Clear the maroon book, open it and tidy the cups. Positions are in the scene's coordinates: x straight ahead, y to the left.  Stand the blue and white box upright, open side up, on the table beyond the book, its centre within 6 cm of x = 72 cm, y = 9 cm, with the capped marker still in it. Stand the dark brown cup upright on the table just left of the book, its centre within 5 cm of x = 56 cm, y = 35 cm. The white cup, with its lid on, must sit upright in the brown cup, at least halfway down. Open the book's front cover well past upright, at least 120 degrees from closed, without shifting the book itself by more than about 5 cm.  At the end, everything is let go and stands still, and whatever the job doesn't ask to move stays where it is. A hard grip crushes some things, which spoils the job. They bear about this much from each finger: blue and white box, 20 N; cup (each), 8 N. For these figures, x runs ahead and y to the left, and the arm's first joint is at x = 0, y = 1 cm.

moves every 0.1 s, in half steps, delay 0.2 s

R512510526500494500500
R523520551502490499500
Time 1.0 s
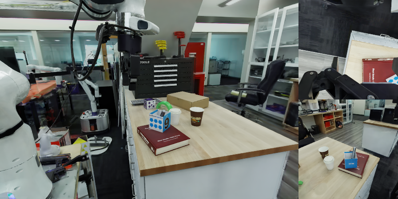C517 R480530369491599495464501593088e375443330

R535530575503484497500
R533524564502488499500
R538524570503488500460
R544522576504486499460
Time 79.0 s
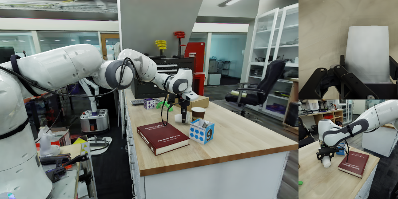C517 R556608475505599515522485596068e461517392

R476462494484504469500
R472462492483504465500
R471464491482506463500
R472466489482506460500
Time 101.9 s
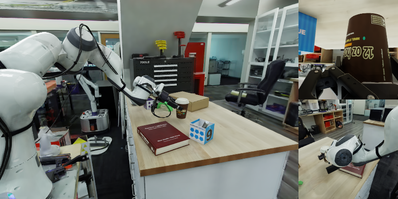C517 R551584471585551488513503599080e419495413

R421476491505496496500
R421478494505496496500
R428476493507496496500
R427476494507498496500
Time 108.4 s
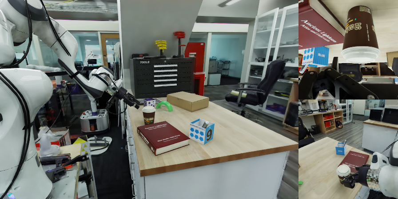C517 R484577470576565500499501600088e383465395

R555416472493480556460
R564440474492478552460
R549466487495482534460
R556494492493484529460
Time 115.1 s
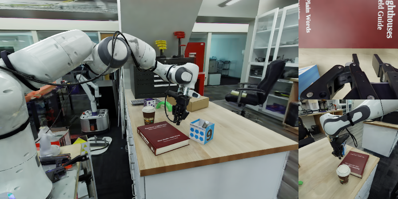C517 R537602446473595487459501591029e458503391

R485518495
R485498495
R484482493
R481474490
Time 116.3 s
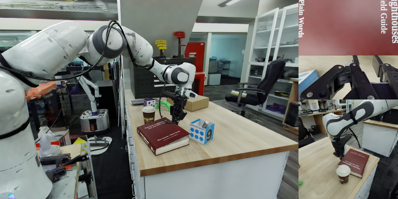C517 R534599446476596489459501591029e454493391

R423406463498498510500
R413392456498498510500
R398386448498498510500
R387384441498498507500
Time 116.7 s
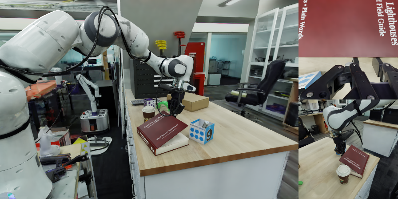C517 R529588444476596488459501591029e449483390

R386402440498500507500
R388422440500500506500
R394438443
R427462457
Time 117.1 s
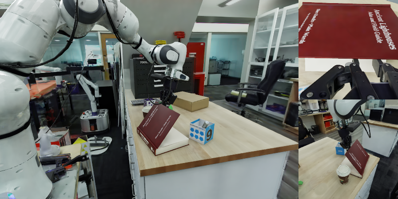C517 R516573438474596487457501590029e440467384

R432472461
R433478462
R425478459
R446480470
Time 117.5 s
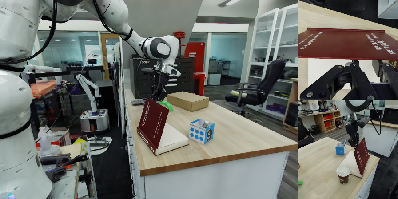C517 R503566432472595487457500590029e431456376

R441484468
R436488465
R427492460
R447492469
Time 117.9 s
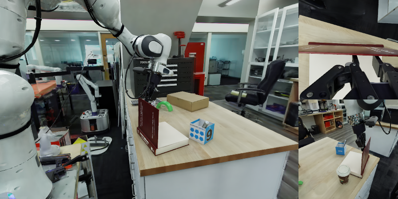C517 R493564427472595486457500590029e425450369

R446502470
R443510470502504496500
R439518468502504496500
R452514475
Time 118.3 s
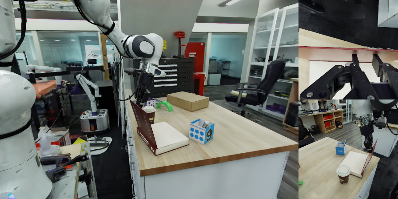C517 R482565422472595486456500590029e420445362

R460514481502504496500
R473514487503504497500
R478514490503504497500
R484514493502504496500
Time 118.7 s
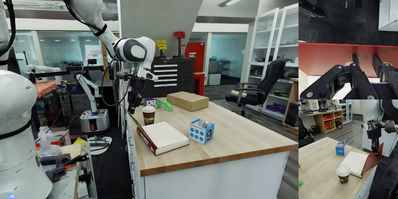C517 R473569417472595486456501590029e416443357

R489510496502506496500
R494506500503504495500
R498502501503504495500
R500502503502504496500
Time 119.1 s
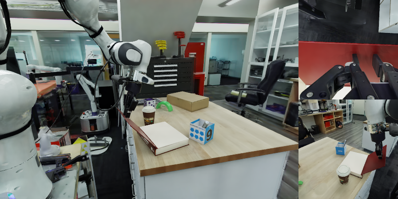C517 R468572415471595486456500590029e415442355

R501500504502504496500
R503502503502504496500
R508498506502504496500
R511496507502504496500
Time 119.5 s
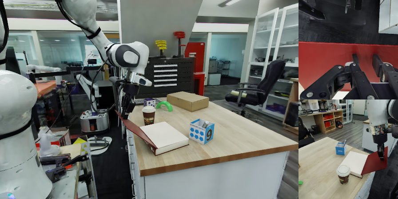C517 R466574414472595486456500590029e414442354

R515492508502506496500
R516492510502506496500
R518492511502504496500
R518492511502504496500
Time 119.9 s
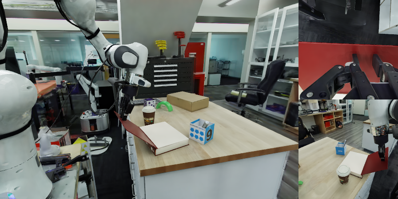C517 R465575413471595486456500590029e414442353

R516492510
R514494507
R512494505
R508496503
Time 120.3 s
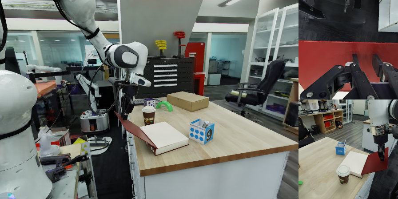C517 R466574414473595487458500591029e413442353

R507500502
hold
hold
hold
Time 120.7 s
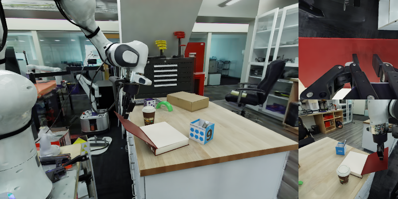C517 R467573415473596488458500591029e413442353

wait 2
R514470507498500501540
R529438512498500501540
R538406517498500501540
R542390519500500500540
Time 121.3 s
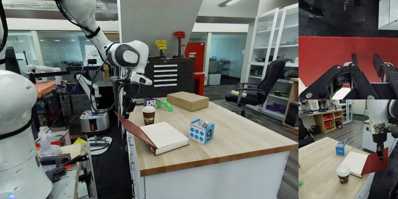C517 R468572415474596488458500591037e414442353

R526414512501500502536
R511446504501500502526
R497474497500500503516
R492490494498500501507
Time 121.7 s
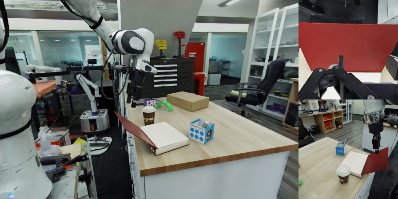C517 R474560418474596488458500591076e414442352

R491494492
R492494494
R492494497
R493494498
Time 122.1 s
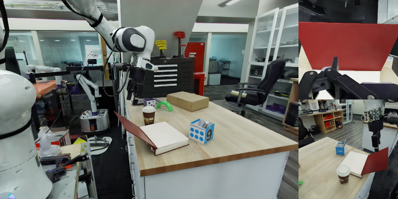C517 R475558418474596487458501591088e413441352

R494494500
R494496500
R496498498
hold
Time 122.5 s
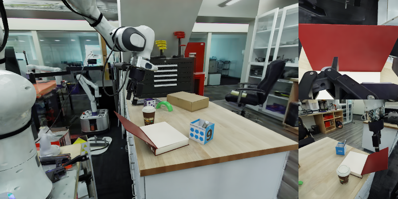C517 R474558418473596487458501591088e413441351

R497502497
R497504497
R499504498
hold
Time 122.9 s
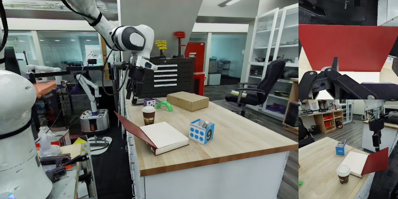C517 R474557418474596487458501591088e413441351

hold
hold
hold
hold
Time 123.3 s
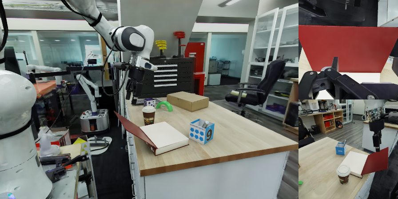C517 R474558417473595487458501591088e413441351

hold
hold
hold
hold
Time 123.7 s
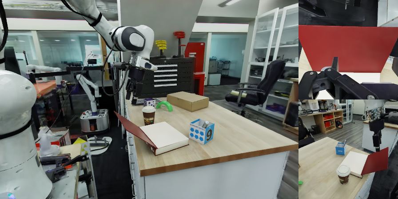C517 R474557417473595487458501591088e413441351

hold
hold
hold
hold
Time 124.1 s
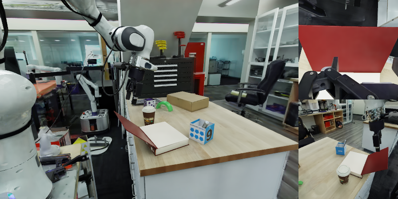C517 R474557417473595487458501591088e413441351

hold
hold
hold
hold
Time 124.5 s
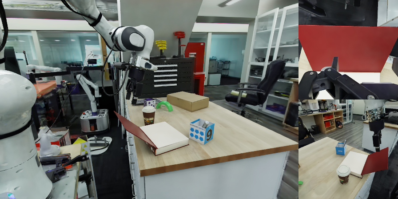C517 R474557417473596487458501591088e413441351

done
